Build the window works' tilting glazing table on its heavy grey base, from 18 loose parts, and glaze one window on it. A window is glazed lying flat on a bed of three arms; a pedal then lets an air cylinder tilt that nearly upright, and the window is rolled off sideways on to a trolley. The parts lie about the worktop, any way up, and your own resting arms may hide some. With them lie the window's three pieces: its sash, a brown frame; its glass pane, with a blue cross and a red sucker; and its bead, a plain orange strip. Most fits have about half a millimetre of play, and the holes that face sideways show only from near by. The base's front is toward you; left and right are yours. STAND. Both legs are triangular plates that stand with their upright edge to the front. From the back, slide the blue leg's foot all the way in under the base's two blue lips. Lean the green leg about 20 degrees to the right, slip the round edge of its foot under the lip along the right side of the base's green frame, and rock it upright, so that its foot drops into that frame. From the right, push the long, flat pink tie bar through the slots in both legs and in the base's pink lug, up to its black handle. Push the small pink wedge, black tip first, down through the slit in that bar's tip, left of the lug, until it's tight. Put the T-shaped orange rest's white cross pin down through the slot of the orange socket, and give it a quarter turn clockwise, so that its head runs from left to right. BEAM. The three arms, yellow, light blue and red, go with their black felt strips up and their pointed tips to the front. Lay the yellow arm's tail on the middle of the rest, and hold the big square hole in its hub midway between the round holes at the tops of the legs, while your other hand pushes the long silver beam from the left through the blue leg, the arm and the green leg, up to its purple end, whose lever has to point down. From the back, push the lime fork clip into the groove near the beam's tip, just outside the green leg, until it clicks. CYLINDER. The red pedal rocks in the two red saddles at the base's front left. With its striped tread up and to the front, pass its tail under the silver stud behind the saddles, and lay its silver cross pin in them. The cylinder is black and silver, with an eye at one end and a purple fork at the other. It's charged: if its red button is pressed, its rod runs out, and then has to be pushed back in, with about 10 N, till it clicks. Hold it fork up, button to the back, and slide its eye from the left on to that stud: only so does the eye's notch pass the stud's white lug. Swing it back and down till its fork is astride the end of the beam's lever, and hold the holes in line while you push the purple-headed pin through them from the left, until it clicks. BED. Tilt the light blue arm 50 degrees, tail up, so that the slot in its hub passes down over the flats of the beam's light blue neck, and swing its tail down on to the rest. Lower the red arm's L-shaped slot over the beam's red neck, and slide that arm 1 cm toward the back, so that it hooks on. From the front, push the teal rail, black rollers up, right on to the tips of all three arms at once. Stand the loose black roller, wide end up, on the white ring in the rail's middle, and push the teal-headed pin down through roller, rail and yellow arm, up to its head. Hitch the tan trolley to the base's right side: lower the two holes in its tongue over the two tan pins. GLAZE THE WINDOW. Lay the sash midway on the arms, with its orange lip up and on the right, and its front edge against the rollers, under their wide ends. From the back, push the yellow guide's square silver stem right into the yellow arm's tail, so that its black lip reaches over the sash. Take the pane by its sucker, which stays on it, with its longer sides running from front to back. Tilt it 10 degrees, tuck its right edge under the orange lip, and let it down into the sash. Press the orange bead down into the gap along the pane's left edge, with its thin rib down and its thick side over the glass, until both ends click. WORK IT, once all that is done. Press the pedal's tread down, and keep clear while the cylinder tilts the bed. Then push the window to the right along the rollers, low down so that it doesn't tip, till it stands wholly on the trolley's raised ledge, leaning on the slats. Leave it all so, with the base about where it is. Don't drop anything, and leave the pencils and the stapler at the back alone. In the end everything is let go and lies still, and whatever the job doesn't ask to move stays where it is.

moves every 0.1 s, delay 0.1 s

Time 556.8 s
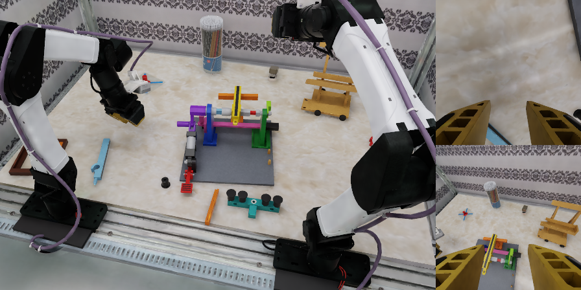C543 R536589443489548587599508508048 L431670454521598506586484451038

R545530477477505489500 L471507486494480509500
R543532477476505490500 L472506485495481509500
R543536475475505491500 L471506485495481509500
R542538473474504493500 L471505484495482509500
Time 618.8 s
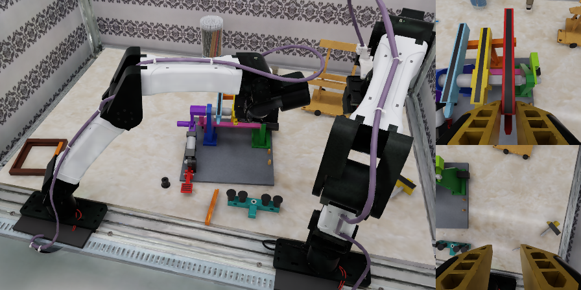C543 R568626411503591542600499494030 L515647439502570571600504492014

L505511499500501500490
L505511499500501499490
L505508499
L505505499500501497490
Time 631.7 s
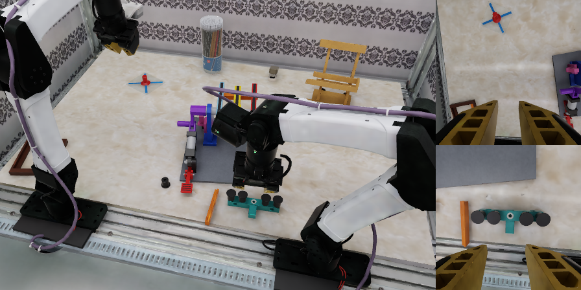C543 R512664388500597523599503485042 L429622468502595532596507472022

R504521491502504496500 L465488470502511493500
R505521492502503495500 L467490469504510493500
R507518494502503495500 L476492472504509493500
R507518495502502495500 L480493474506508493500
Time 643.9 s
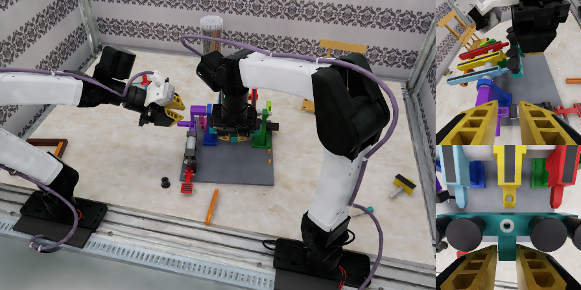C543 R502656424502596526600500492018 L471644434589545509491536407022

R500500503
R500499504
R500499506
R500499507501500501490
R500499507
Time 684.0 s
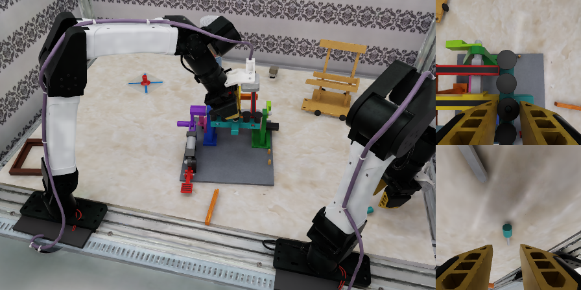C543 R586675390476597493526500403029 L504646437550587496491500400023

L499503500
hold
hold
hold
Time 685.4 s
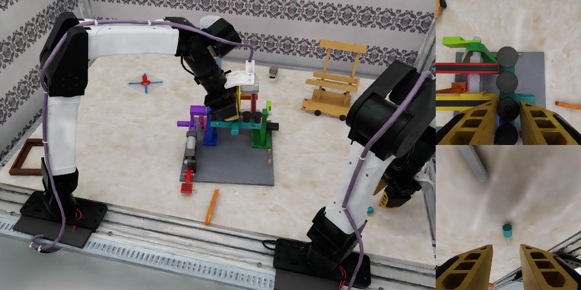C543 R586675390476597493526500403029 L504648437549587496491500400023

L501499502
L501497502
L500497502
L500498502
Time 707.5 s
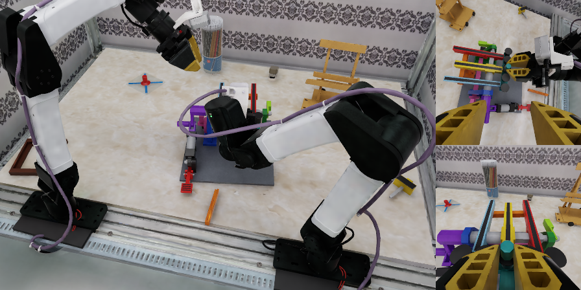C543 R504645439508526596600498493013 L482615443567573483499478402048

R501508499
R500505499498500499490
R501503499499501500490
R500501500
R500498500501501501490
hold
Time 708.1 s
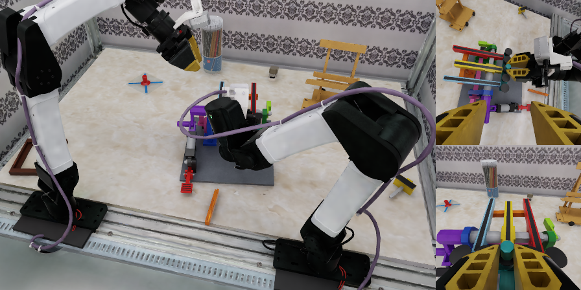C543 R504645439507526596600499493013 L482615443567573483499478402048

hold
hold
hold
R500500500500500500520 L494505506500497502493
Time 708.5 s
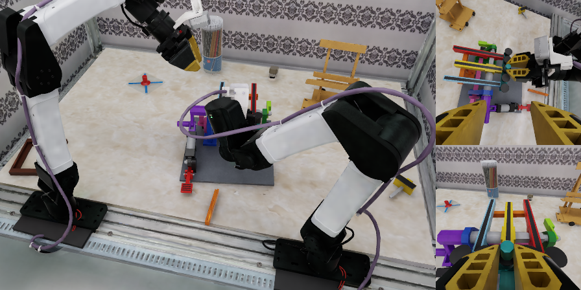C543 R504645439507526596600499493013 L482615443567573483499478402048

R500500500500500500519 L488510513499493503493
R500500500500500500515 L479516521500489506500
L473518526500486507500
L474514524501487506500
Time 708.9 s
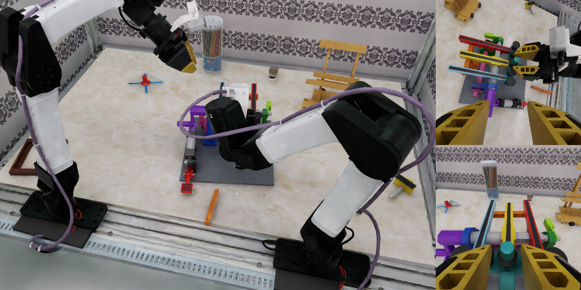C543 R504645439507526596600499493031 L476621448564576487509476403042

L472512523502486506500
L470511521502486506500
L467511521502485507500
R499500496 L464509519503484506500
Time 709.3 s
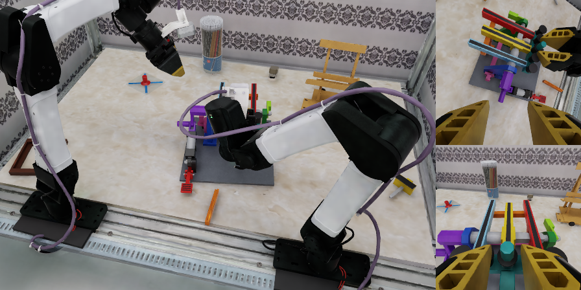C543 R504645439507526596600499493031 L467629456558581494525475406042

R499498491 L463507517503484506500
R500497488 L463506515504485506500
R501498485 L463505514504485506500
R504497483499501499500 L462507512503484507500
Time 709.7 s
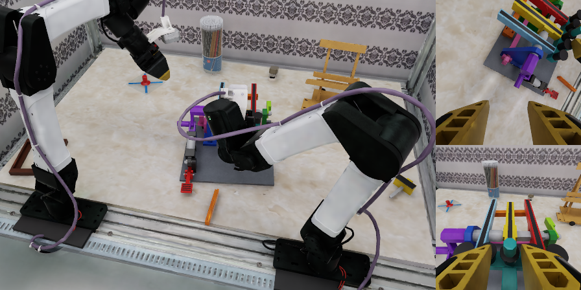C543 R502645437507526596600499494031 L456636462552585501541476412042

R507496484499503499500 L462506511502485507500
R506495485 L461506509502485507500
R506494485 L460507507502484507500
R505494486500502500500 L460508505502485507500
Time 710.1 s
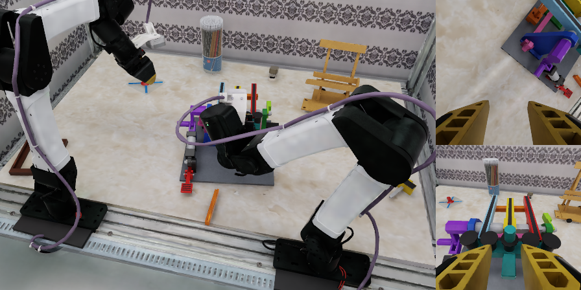C543 R503645433507527596600497493031 L443642466544590506556478420042

R504490488 L460507503502485507500
R503488489500501500500 L459507503502485507500
R502487491 L461507501502485507500
R502477494499500499500 L460507499501485508500
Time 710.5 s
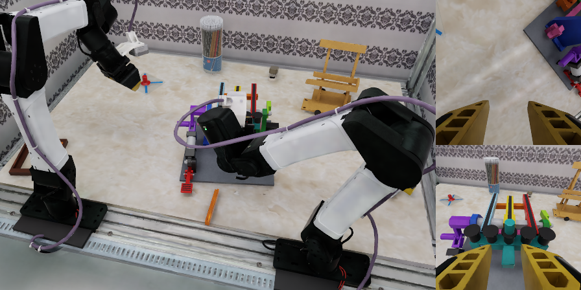C543 R503644429507528596600495494031 L430649466536593509569480431042

R502468497498500498500 L460508497501484508500
R501460498498500498500 L461507496501485508500
R504462503495498495500 L460508493501485508500
R508469507492496491500 L460508492501485508500
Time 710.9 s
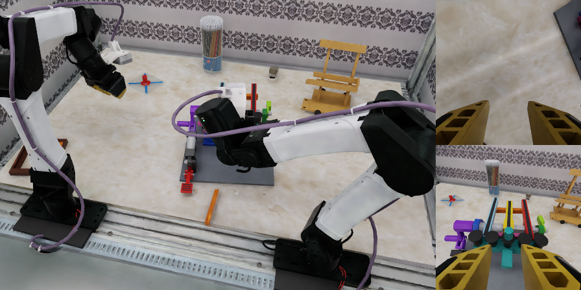C543 R502636429507529595600493494031 L418655465528595511580483443042

R509474509491495490500 L461507491500485508500
R509480512490491488500 L461508489500485509500
R506483514490487487500 L461508487499484509500
R504486514491485487500 L463508485499485509500
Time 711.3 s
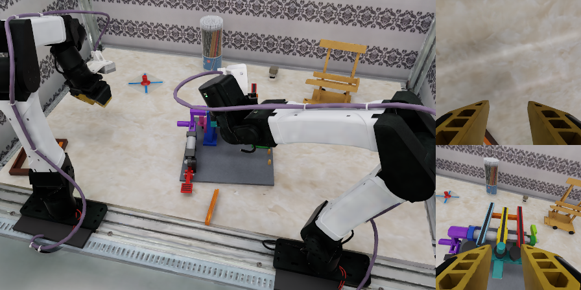C543 R506632434508537592598482499031 L406661461520598510589486457042

R503485517492483487500 L463508483499485509500
R503485519493482487500 L464508481498485509500
R503485519494483488500 L467507481498486508500
R506487524495481487500 L469506480498486508500
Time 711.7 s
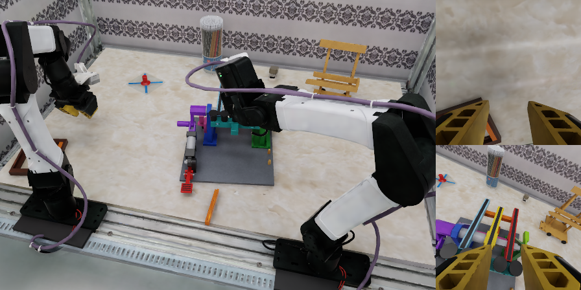C543 R511631441504544590595469511031 L396666456513599507595490472042

R509490530495478485500 L470507478498486508500
R506491525497481488500 L477503482499489507500
R505488526500479489500 L481501484499491506500
R504483529503478490500 L484500486500492506500
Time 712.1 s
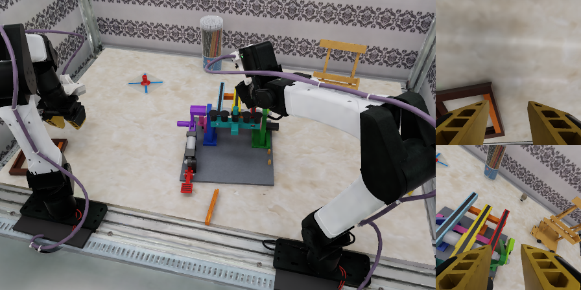C543 R517633448500552586587457526031 L389671450508600504598493483042

R507479533506479491500 L484500486500492506500
R511475536509480491500 L486499486499493505500
R511472536512479491500 L487498488499494505500
R515470537514479491500 L489498489499494505500
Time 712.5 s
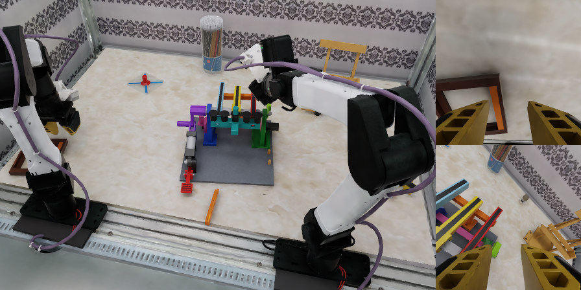C543 R526636457495555584577449538031 L385673447505600503599495490042

R518470537516479490500 L490498488499495505500
R519470535517479490500 L491497489500495505500
R519469534518479489500 L491497490500495504500
R521469532519480488500 L492496491500496504500
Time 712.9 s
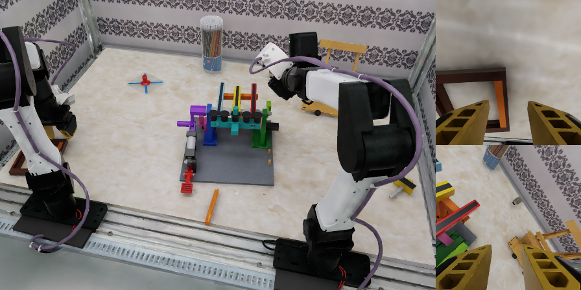C543 R537638464491552585567440544031 L383674444504600501600496493042

R523469530520481487500 L492496492500496504500
R522469527520482488500 L493496492500496504500
R524471525520482487500 L494495493500497504500
R526472523521482486500 L496494495501498504500
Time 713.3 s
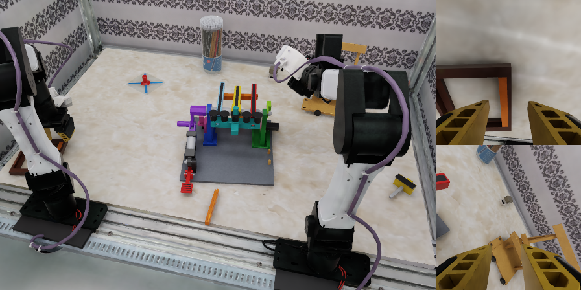C543 R550639471486547587553429546031 L382675443503600500600497496042

R525473522520484486500 L497493496501498504500
R526475519520484485500 L497493496501498503500
R527477517521484484500 L497494496501499503500
R527478516521485484500 L497494496501499503500
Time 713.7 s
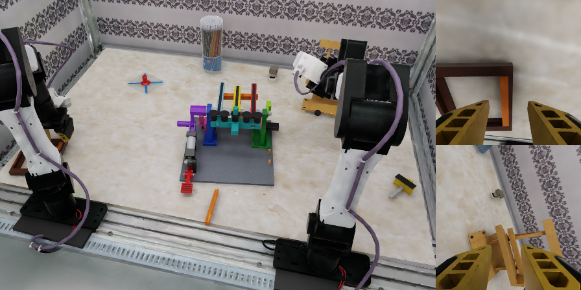C543 R562642475483540590539419544031 L381675443502600501600498497042

R528482514520487484500 L498495496
R528485512519487484500 L499497496
R529487510519488484500 L500499496
R529493509517490485500 L501500496
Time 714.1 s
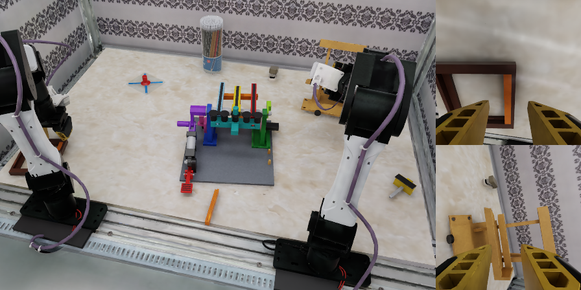C543 R574646476482534592526411538031 L380673443499600503600501498042

R526497508516491486500 L501500497
R519497507514491488500 L501500497
R516499507512492489500 L501500497
R512499506511492491500 L501500498
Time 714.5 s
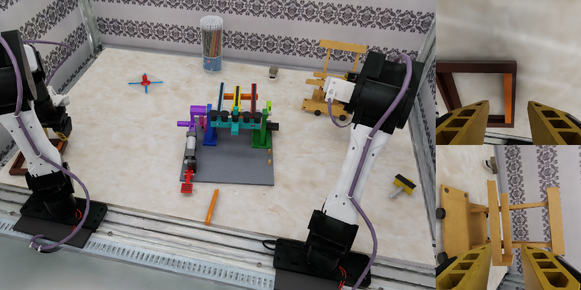C543 R584653477482530594517407533031 L381673442499600502600501498042

R508496507510493493500
R505496507509494494500
R503494507509494494500
R503494507508495495500
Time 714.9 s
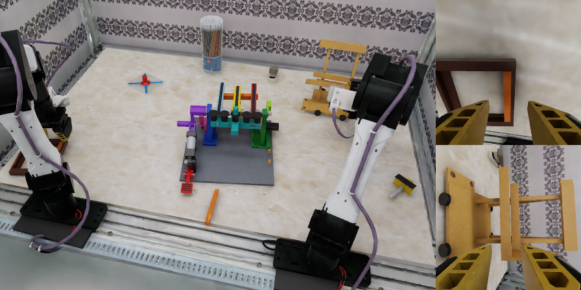C543 R586658477481528594513406531031 L381673442500600501600500498042

R503495507507495496500
R502494506507495497500
R501492507507495497500
R500490507507496497500
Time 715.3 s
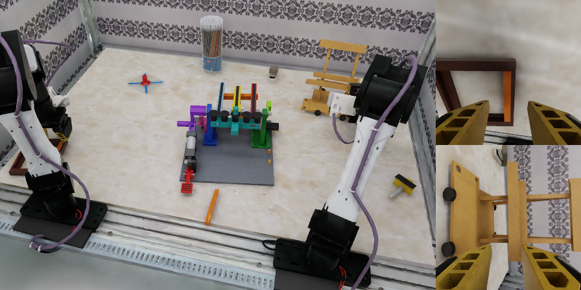C543 R587662478481528594511405530031 L381673442500600501600500498042

R499490507506496497500
R498491507506496498500
R498492507506496498500
R498491507505496498500
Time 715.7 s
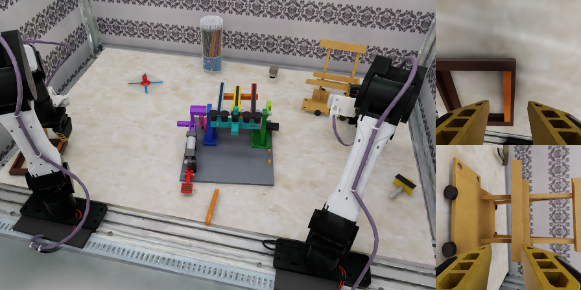C543 R587663478481527594510405529031 L381673442500600501600500498042

R498489506505496498500
R498486506505496498500
R498486506505496498500
R498486506505496498500
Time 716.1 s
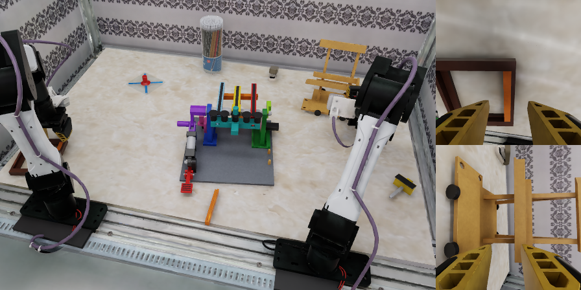C543 R587664478481527594510405529031 L381673442500600501600500498042

R498488506505496499500
R498491504504497499500
R498496502
hold
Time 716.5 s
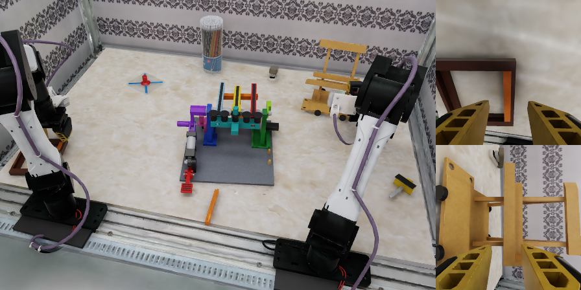C543 R587660480478523595508403525031 L381673442500600501600500498042

hold
hold
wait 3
R500502507 L501507501499500500495
R500503513 L502514501499500499495
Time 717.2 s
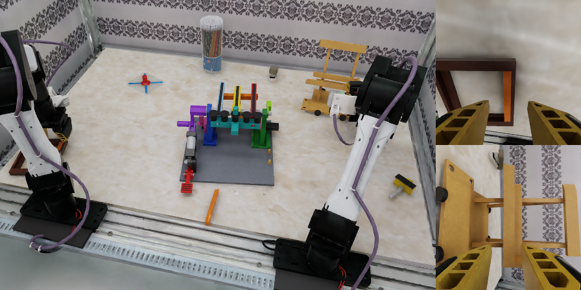C543 R587660480478523595508403525031 L381673442500600501600500498039

R500503512499502501500 L502514501
R498504512 L501517502
R497504511499503501500 L501517503
R500505511499503501500 L500516503
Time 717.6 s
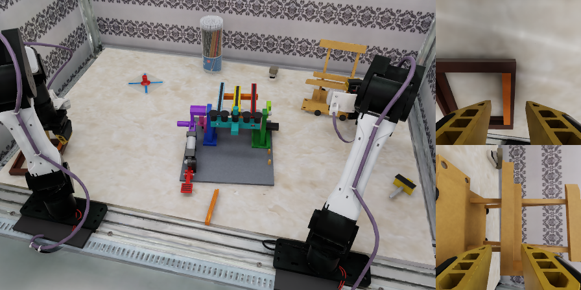C543 R586661484477522595507403524031 L381676441500600499600500498037

R501505509498504501500 L500516503
R501503509499503501500 L501515503
R500502509499503501500 L501515502
R500504510499503501500 L501515501
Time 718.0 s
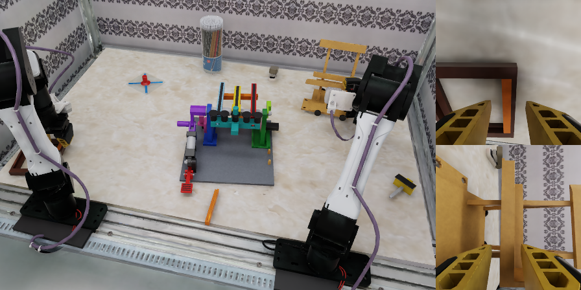C543 R586661486477522595507403524031 L381679441500600499600500498037

R500505510498503501500 L501515501
R500504507498503501500 L501512502
R501503504498503501500 L501509502
R501504502498503502500 L501507502
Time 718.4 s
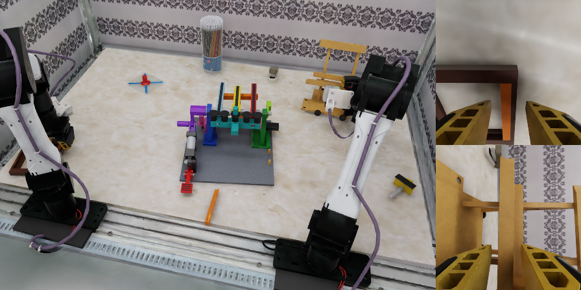C543 R585662488477522595506403524031 L381681441500600500600500498037

R501504501498503502500 L501507501
R501504501498503502500 L501507501
R501504501498503501500 L502507500
R501504501498502501500 L502505500
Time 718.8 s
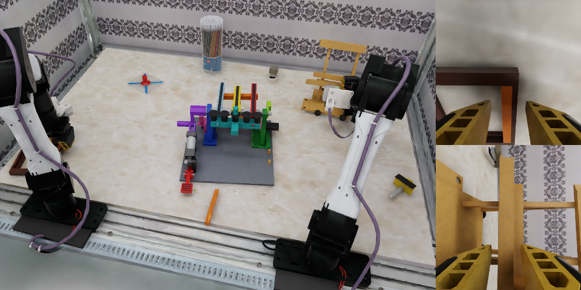C543 R586662488478522595507403524031 L381682442500600500600500498037

R501503500 L501503501
R500503500
R500503500
R500503499
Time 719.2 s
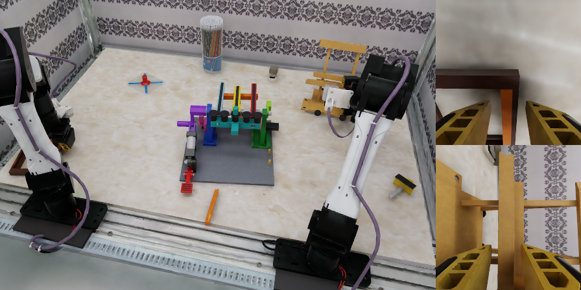C543 R586662489480522595508403524031 L381683442500600500600500498037

R499503499
R499502499
R500502499
hold
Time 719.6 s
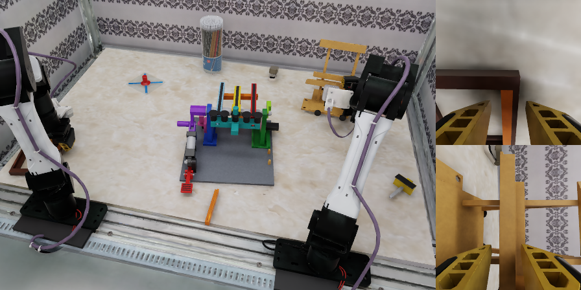C543 R586663489479523595508404525031 L380683442500600500600500498037

hold
hold
hold
hold
R500499500500500500468 L501500499499500500463
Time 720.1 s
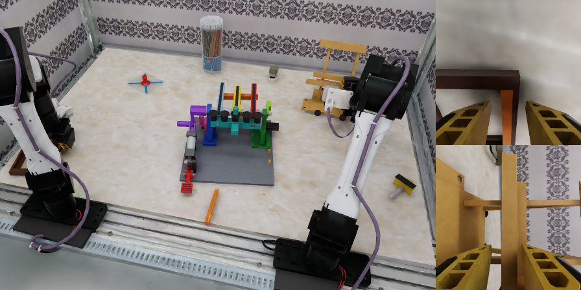C543 R586663489479523595509404525031 L380683442500600500600500498037

R500499500500500500468 L501500499499500500463
R500501500500500500485 L501500499499500500485
R500501499500500500485 L500500499499500500485
R500501499500500500485 L500500499499500500485
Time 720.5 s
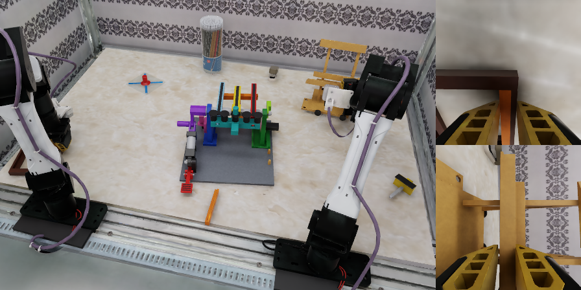C543 R586662489480523595508404525016 L381683442500600500600500499017

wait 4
R500492499 L500493499
R500483499 L501486499
R500478497499500501490 L501479498
R500473495498500501490 L500474499
R496467485498498500490 L504473504502500500490
R492462477499496499490 L508474509503500501490
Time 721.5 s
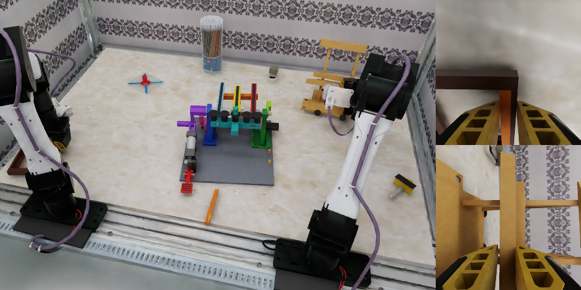C543 R585661488479527594510405529016 L381680440502600496600498499017

R486459467502494498490 L515476513503498501490
R483456462505492497490 L520478516504497502490
R480456461506490496490 L522480516504495502490
R477459460507489495490 L527481517504493501490
